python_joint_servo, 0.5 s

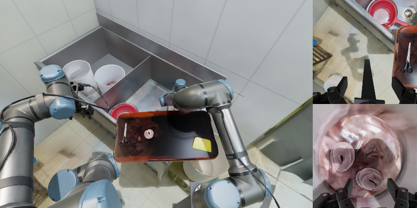R joints -71 -161 -73 -43 92 131, 697 -191 -288, -15 -2 -99, -92 38 13, 73. L joints -60 -62 -130 -79 92 25, 306 337 199, 0 0 -100, 10 -100 0, 88. Camera -85 -48 939, 56 2 -83, 6 -100 2
right.servo_j([-1.235, -2.817, -1.272, -0.742, 1.610, 2.292])
right.gripper.move(0.073)
left.servo_j([-1.038, -1.078, -2.270, -1.381, 1.597, 0.437])
left.gripper.move(0.088)

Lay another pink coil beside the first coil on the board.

right.servo_j([-1.230, -2.860, -1.250, -0.723, 1.610, 2.296])
right.gripper.move(0.033)
